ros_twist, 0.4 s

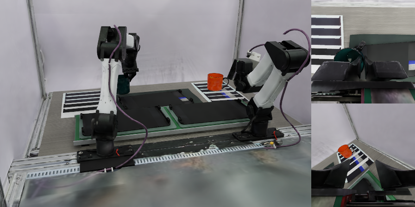R 300 -394 152, 79 -61 0, -59 -76 -27, 88. L 505 144 127, 69 3 -72, 3 -100 -1, 7. Camera -914 343 565, 90 -22 -38, -24 -97 0

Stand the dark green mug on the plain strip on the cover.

right_twist: {linear: {x: 0.000, y: 0.000, z: 0.000}, angular: {x: 0.00, y: 0.00, z: 0.00}}
right_gripper: {position: 0.088}
left_twist: {linear: {x: -0.063, y: -0.086, z: -0.024}, angular: {x: 0.00, y: 0.00, z: 0.00}}
left_gripper: {position: 0.000}
